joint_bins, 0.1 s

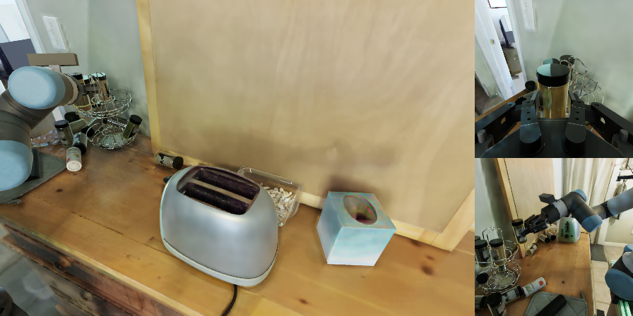R joints -209 -109 142 -158 -26 -51, 465 151 250, 65 67 -36, 71 -70 -1, 40. Camera 35 -561 526, 75 34 -57, 44 -90 5

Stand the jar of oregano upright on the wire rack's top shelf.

130 137 128 107 129 139 0
